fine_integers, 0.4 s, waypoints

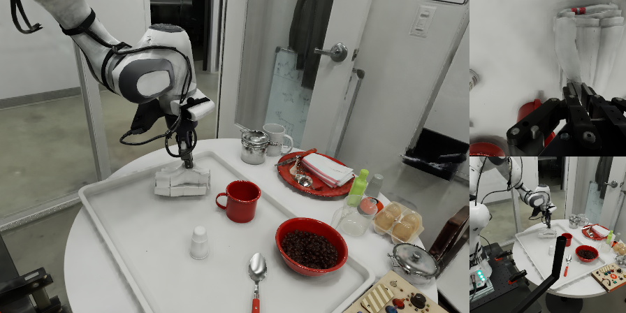R 609 219 130, 16 -1 -99, 63 77 9, 9. Camera 179 -327 576, 64 57 -52, 70 -71 9
60891,21858,12952,10164,28078,670,864

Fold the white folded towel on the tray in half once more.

66723,26965,9981,9677,28524,-3056,0
